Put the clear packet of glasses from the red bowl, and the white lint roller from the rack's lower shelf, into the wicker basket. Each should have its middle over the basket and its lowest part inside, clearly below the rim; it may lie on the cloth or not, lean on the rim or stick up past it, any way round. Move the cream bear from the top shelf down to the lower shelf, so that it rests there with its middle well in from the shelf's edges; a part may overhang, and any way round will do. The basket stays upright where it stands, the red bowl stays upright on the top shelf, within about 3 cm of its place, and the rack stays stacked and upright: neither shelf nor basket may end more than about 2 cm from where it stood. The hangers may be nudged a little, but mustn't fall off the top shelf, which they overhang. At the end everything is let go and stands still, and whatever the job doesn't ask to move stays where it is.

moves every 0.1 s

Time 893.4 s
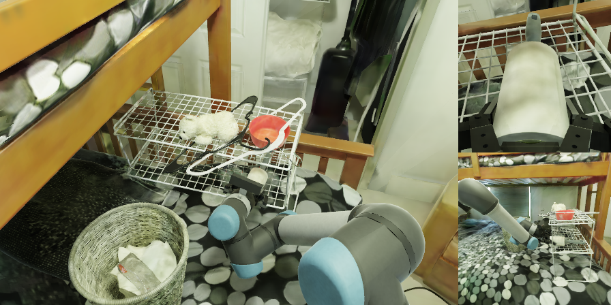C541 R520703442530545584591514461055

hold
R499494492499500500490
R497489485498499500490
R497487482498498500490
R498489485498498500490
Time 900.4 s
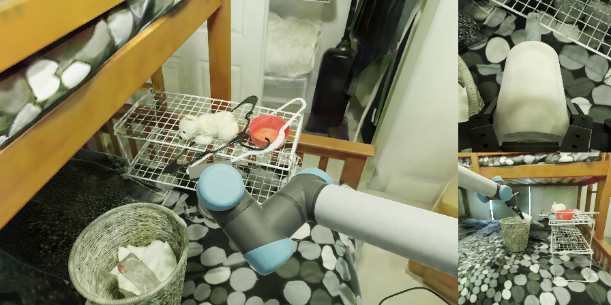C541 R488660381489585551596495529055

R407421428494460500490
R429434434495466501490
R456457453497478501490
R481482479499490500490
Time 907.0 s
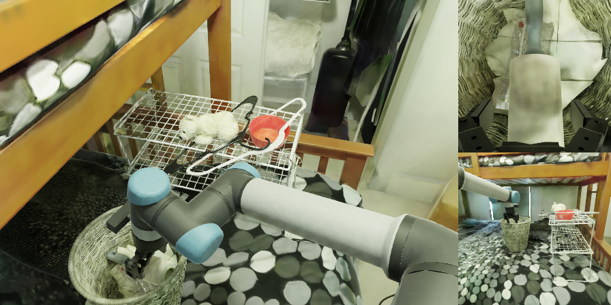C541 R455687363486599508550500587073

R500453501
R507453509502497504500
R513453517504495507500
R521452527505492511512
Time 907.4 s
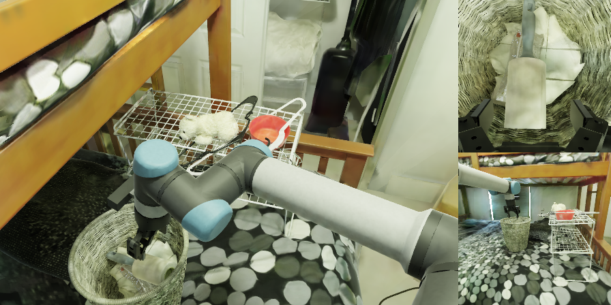C541 R458669367480598510546501589074

R524450531505492512512
R527450534505491513511
R527451534505491514500
R528452534505490514500
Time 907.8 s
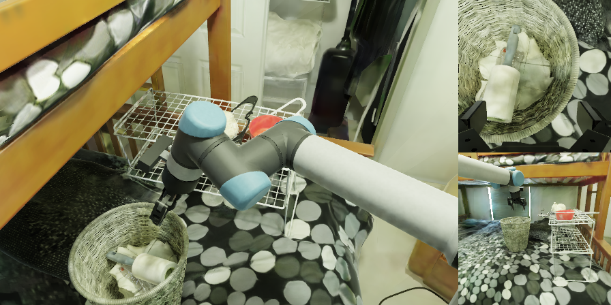C541 R468652379463592512536502593085

R528452534504490514500
R528453534504490514500
R528454534503491514500
R523461528503493512500
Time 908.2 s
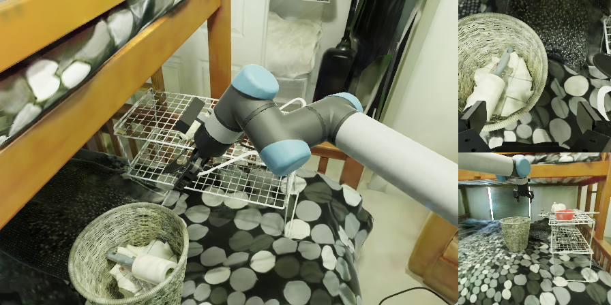C541 R478637391447584509524504597085

R518469521502494509500
R509482510502497505500
R505489504
R501495500
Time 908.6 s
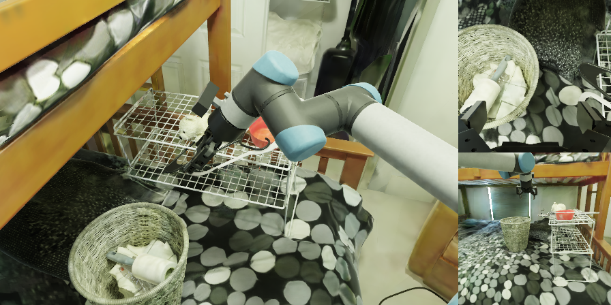C541 R481632396442581508520504598085

R501496499
R500496499
R500497500
hold
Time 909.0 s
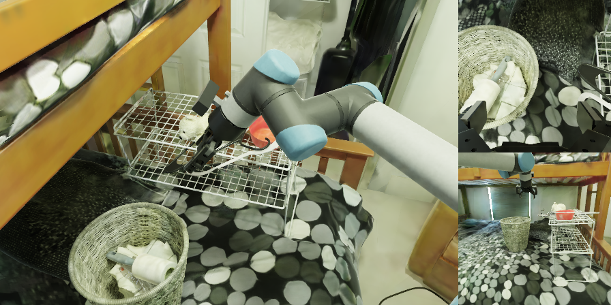C541 R481631395441581509520504598085

hold
hold
R504500517500499501500
R517501559501498506500
R538503610502496512500
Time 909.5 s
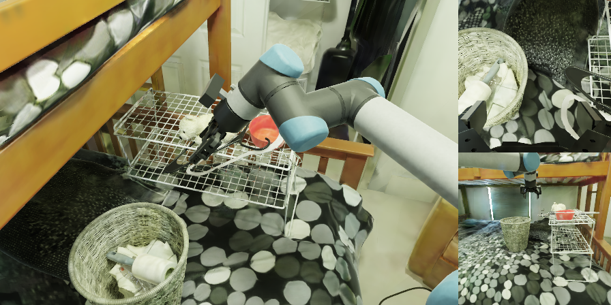C541 R485631408438578508518504598085

R561506641504496516500
R545506595503497511500
R548507580504499510500
R538506556503500507500
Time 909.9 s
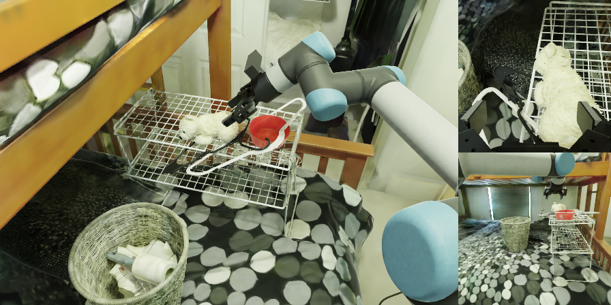C541 R502632444426567510514501599085

R532505547503500506500
R508504512
R500503501
R500503501
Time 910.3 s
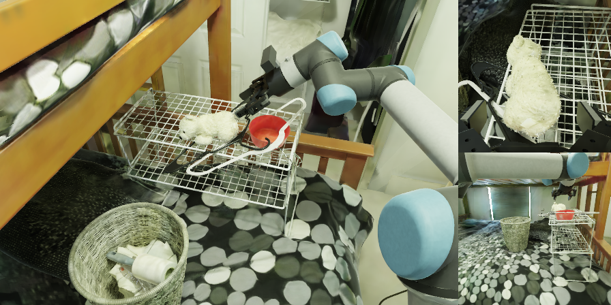C541 R507632452424564511514500599085

R500503501
R500503501
R500502500
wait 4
R496505501
R492509501500499500500
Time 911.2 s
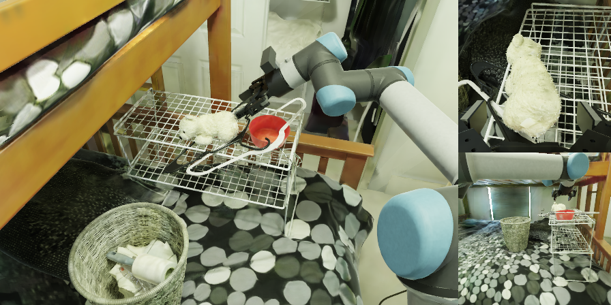C541 R506633452424564511514500599085

R489511502
R488511501500498500500
R488511501
R487511501500498500500
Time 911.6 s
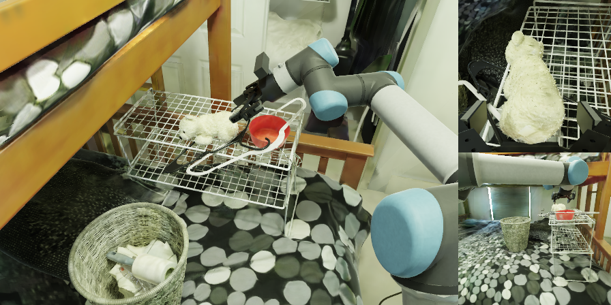C541 R503637452424564509512500599085

R487510501
R487510501500498500500
R487510501
R487510501
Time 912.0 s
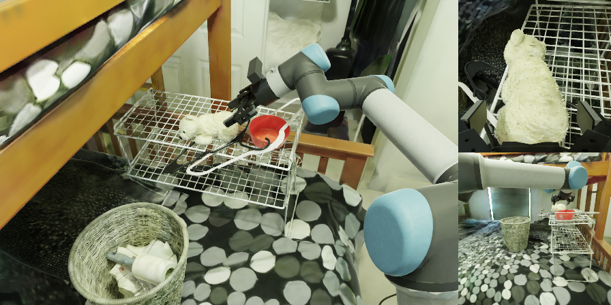C541 R498641453424564508510500599085

R487510501
R487510501500499500500
R487510501
R487510501
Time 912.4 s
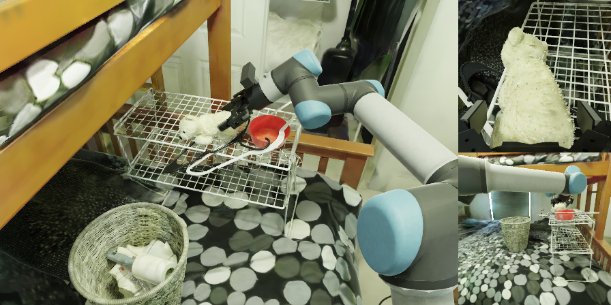C541 R494645453423564507510500600085

R487509501
R487509501
R488508501
R490507501
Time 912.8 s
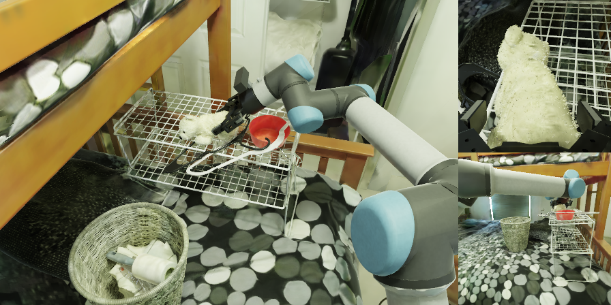C541 R490649454423564507510500600085

R494503501500499499460
R497500500500499499460
R499499500501500500460
R499500499501500500460
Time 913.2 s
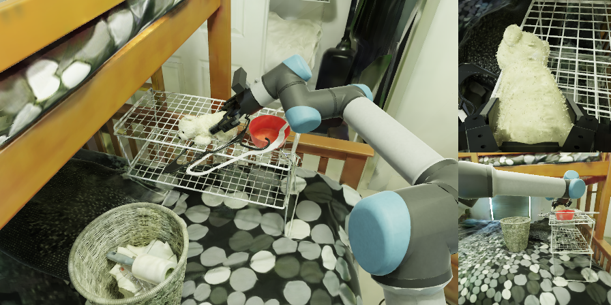C541 R489649454424564507509500600061

R499500499500500500460
R499500499500500500460
R499500500500500500460
hold
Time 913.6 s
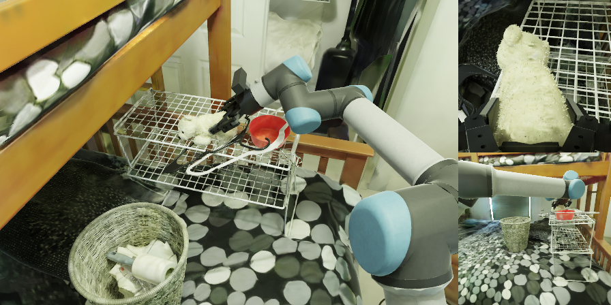C541 R489649454424564507509500600061

hold
hold
hold
R501485496500501500490
R502469493500502501490
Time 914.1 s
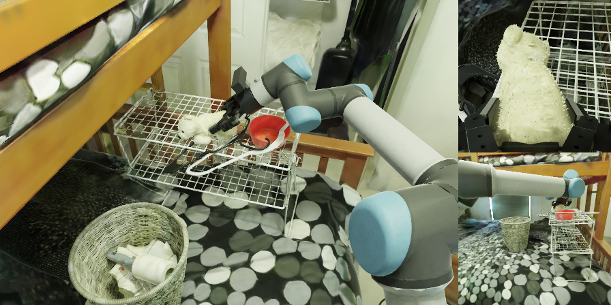C541 R489648454424564507509500600061

R504453482501506502490
R506447475503508503490
R509446465504511504490
R510449463504511505490
